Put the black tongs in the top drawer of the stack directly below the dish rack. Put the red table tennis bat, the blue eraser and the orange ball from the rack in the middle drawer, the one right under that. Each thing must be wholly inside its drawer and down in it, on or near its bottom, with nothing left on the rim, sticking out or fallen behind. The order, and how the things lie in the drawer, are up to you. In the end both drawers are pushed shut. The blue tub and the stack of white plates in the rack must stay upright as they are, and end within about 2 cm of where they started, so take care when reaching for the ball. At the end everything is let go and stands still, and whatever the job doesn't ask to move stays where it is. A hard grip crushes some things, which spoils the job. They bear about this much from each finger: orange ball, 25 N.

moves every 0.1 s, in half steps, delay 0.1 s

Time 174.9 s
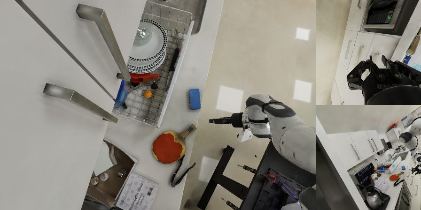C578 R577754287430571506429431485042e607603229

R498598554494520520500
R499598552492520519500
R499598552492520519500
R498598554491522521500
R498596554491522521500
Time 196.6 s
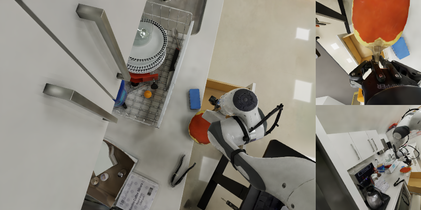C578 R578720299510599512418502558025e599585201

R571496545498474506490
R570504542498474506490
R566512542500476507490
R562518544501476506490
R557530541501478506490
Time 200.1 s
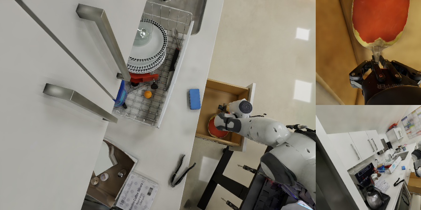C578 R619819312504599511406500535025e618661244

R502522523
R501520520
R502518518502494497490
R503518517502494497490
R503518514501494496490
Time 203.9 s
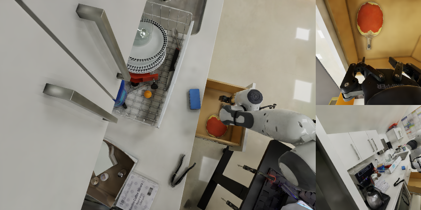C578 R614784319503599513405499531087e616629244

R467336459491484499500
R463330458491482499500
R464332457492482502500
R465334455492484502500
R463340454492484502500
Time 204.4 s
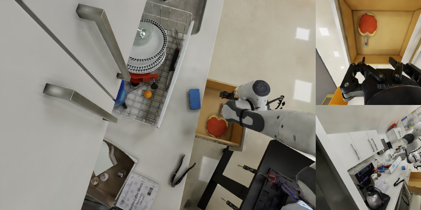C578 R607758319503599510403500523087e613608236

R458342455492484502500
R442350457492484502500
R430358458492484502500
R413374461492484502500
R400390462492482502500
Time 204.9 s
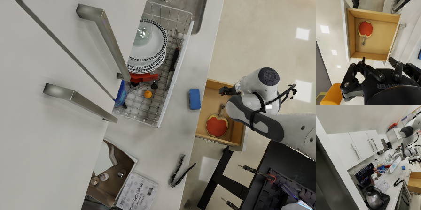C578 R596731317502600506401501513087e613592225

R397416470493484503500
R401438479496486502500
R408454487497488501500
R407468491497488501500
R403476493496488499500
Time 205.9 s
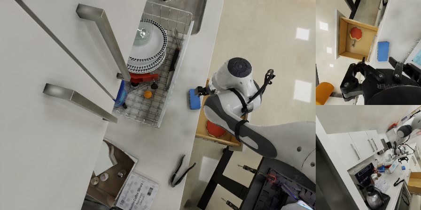C578 R563715312500600501400500500087e608589218

R440558503497494501500
R459558504
R469546503
R474536502
R476528501498498506500
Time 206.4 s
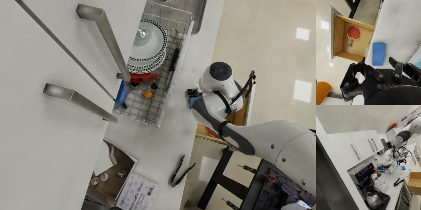C578 R554725312503600500400503497087e602599221

R478524500500498507500
R478522500500498507500
R478522500499498509500
R477522502501498510500
R477524502501500510500
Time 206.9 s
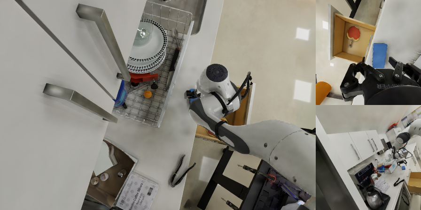C578 R554729312504600499400504496087e601602222

R477518502501500510500
R477512502501498510500
R474506502501500510500
R476504501501500510500
R476504501501500510500
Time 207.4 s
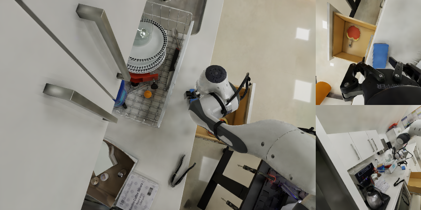C578 R554731312504600500400504496087e600603223

R477504499501500510500
R481504499500498507500
R490502501
R494502501
hold
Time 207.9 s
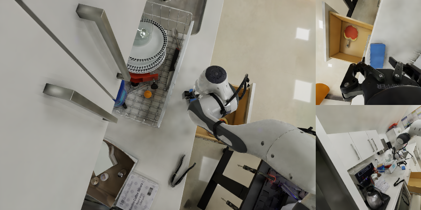C578 R551732312501600500400501497087e600603223

hold
hold
hold
hold
R499512497500502500500
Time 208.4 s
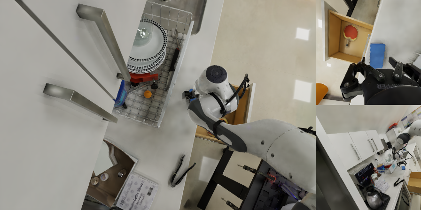C578 R551732312500600500400500495087e600604224

R498526496500504500500
R498524496
R498518499
R499508502500504500460
R499500502500504500460
R499496502500504500460
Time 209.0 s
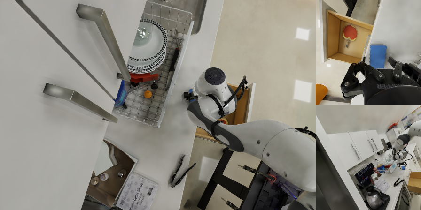C578 R551735312500600499400500496084e600605224

R500498500500504500460
R500498500500502500460
R501498498500502500460
R501500498500502500460
R501500498500502500460
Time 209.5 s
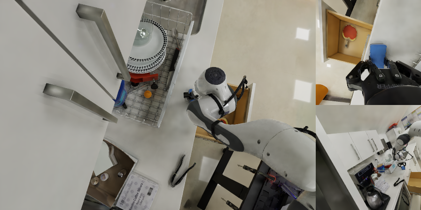C578 R551735312500600500400500497047e600605224

R501500498500502500460
hold
hold
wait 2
R515456496500504500490
R528414494500510500490
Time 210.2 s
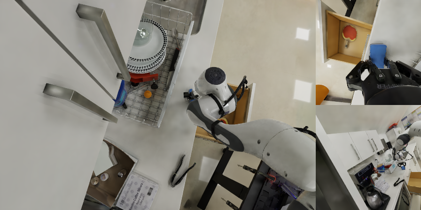C578 R550735312500600500400500498047e600605224

R557416490502520501490
R587430478499528502490
R604458466497532501490
R609484462499536502490
R609500462501538503490
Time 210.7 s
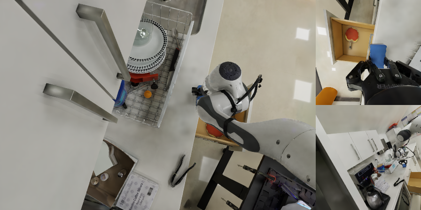C578 R560725313498600501401498512047e604596222

R607506463501538503490
R604508466502538504490
R603508468502538504490
R602506470502538504490
R600514473502536504490
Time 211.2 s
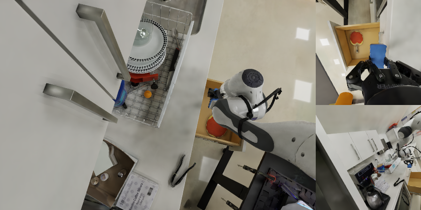C578 R579730310497600503407496536047e609591221

R596520475502536504490
R592526477502534504490
R582538482502532504490
R572548486501530506490
R563558492502528504490
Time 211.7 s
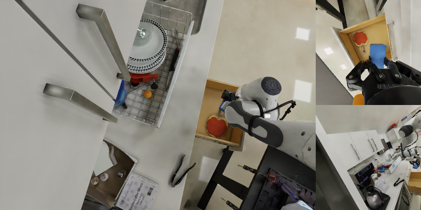C578 R596737307496600505417494556047e612590223

R552574498502522504490
R541584503502518501490
R534592506502514501490
R521596516502508501490
R509600523
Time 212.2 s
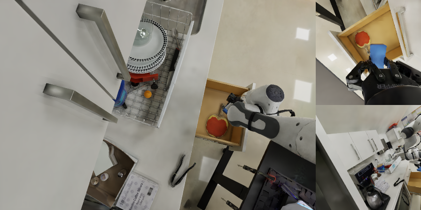C578 R605749305495600505427493568047e614596229

R503602528504500501490
R496604531
R492604533
R489604534
R488606535
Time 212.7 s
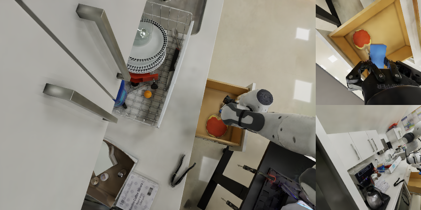C578 R606768306495600506430493571047e613611238

R487606534
R487606534
R485606533
R483608532
R482608531
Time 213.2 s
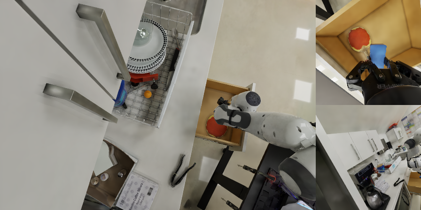C578 R604784309495600505429493570047e612626242

R478608529
R477608528
R474608528
R476608525
R478604522
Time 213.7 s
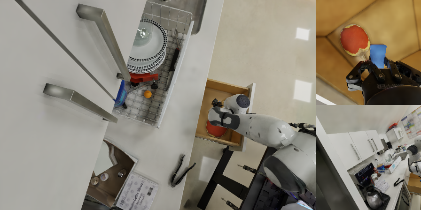C578 R600804311494600506430491571047e612647243

R481596518
R483582518
R491568518499494497490
R493554517499494497490
R497544515501494496490
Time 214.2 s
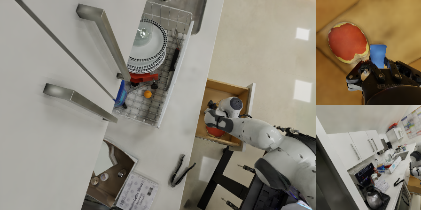C578 R597819312493600507431490572047e613663240

R497536512501492496490
R499532509501492496490
R500530507499492494490e516540491
R501528506499492494490e517538492
R501528506498494496490
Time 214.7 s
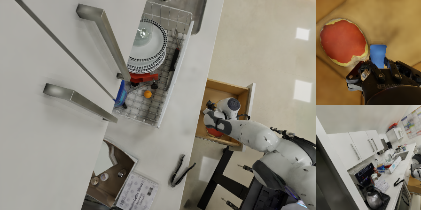C578 R597824313493599508430490571047e615671238

R501522503
R501516503
R499512502498494499490
R497508501497494498490
R497506501497494498490
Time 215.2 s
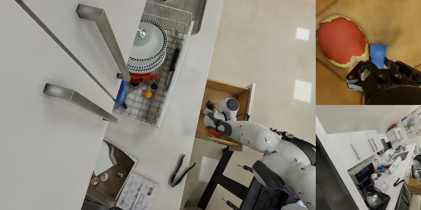C578 R597827314494599508430490571047e617674238

R498506499497494498490
R502504501
R504504501
R504502501
hold
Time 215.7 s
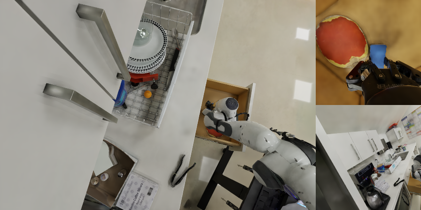C578 R597827313494600507429491570047e617675237

hold
hold
hold
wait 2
R498500499500500500518
R498500499500500500518
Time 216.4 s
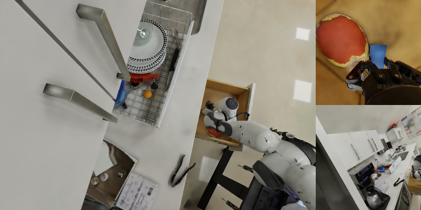C578 R597827314494600506428491569047e617676237

R498500499500500500518
R498500499500500500512
hold
hold
hold
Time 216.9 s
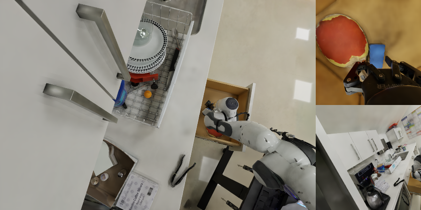C578 R597827314494600507428491569065e617674238

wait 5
R502450501
R502400501
R501354498
R501320488
R498354474496498502490
R499350458496498502490
R502348451496500502493
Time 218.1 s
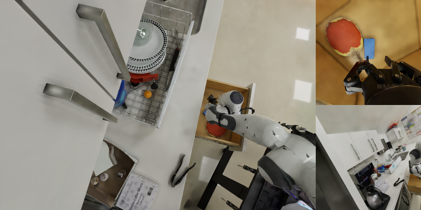C578 R596807319495599509429490570059e613655242

R504334447499500502500
R502368451
R502358451499500504500
R502348451502500504500
R502332451504502505500
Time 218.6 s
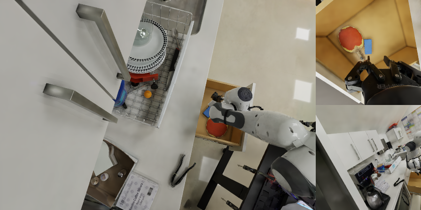C578 R596785317494599509431490572056e611631242

R501366455
R502356453502500504500
R507350454502500504500
R507334454504502505500
R502320453504502505500
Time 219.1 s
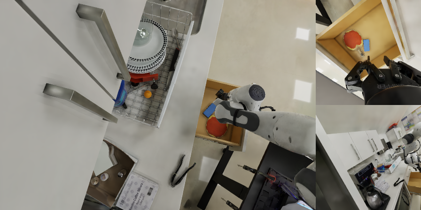C578 R595761315492599512433486573056e612610236

R501362452
R498360448499504504500
R501358448499504504500
R496342452501504506500
R491328453503504507500
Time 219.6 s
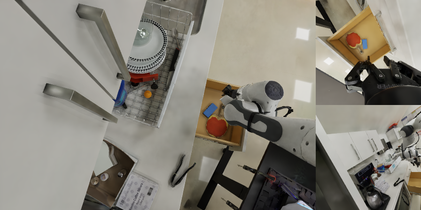C578 R595738313491598515436483575056e614592226

R473328453503504507500
R459338453502504508500
R435358457502504508500
R416376463503504507500
R411408472503504507500
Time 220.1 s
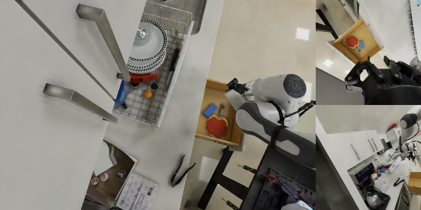C578 R587706311488597519440478577056e620575209

R408434479504504505500
R412452492
R412466502503502502500
R408474508
R406482514503502502500
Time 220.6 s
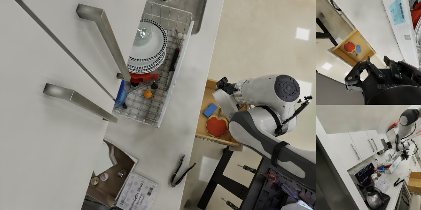C578 R571695308485597521444475579056e620572203

R404490518
R398496519504500501500
R396498519504500501500
R394500518504500501500
R391500519504502501500
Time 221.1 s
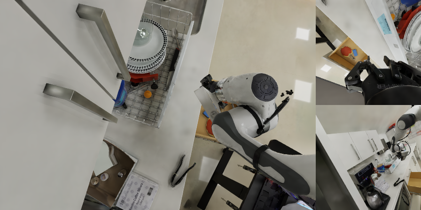C578 R552692310484596523447472580056e612576203

R391498519
R391498519503502502500
R391498519
R393498520503500502500
R392498522503500502500
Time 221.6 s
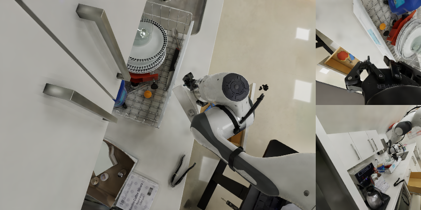C578 R536691312483595525449470581056e604582204

R390498520505502503500
R388500519
R390500518503502502500
R388502519
R388502519503500502500
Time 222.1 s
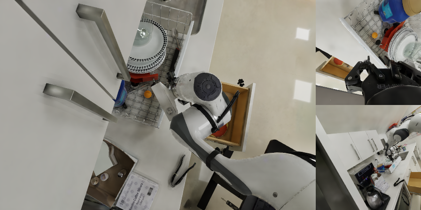C578 R516690314482594528452467581056e596593206

R392516522505500503500
R393530523
R400542524503500502500
R417564527
R435582529
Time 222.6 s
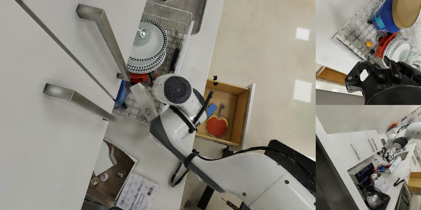C578 R498693315482594530453465581056e588606209

R449592526
R463590523
R471578519
R476562515498498506500
R479538513500498507500
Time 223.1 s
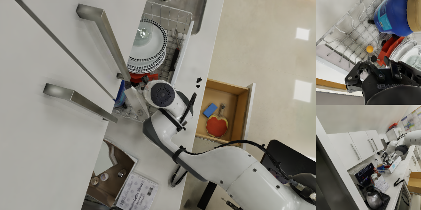C578 R493709317485594531453466581056e585622214

R481528511499498509500
R482524509499498509500
R484524509499498509500
R484524509499498509500
R484522509499498509500
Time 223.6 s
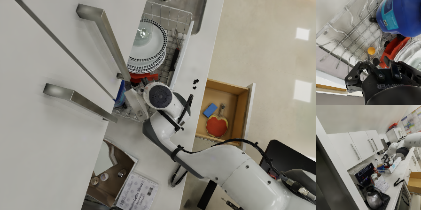C578 R492715317485594531452466581056e584627215

R484522509499498509500
R484520509498498511500
R484520509498498511500
R486514510498500511500
R486508510498500511500
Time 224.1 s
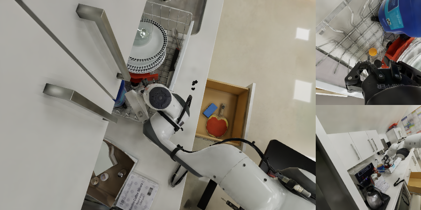C578 R492719317485594531452466581056e584630216

R486504507499498509500
R486502507499498509500
R486500507499498509500
R486502507499498509500
R488502507499498509500
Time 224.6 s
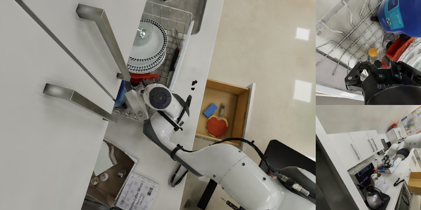C578 R491719318484594531453465581056e584631216

R492502504498498506500
R496502502
hold
hold
hold
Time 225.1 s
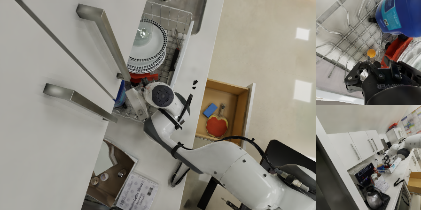C578 R490720319481593530454464581056e585632217

hold
hold
hold
R498516496
R494530494
R493538493
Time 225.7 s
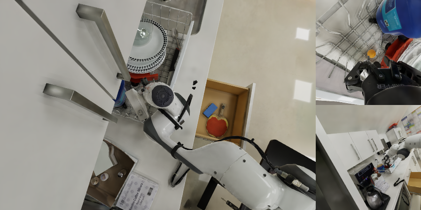C578 R490720318481593530453464581056e585632217

R493538496
R496534499
R498526503
R497520505
R497516505
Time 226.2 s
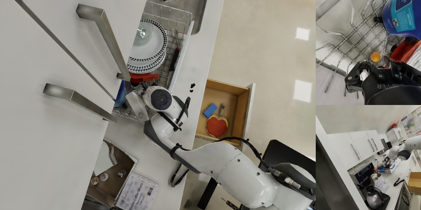C578 R490727317481594530452465580056e585637217

R497516505
R498518503
R498512503
R498508503
R496502502
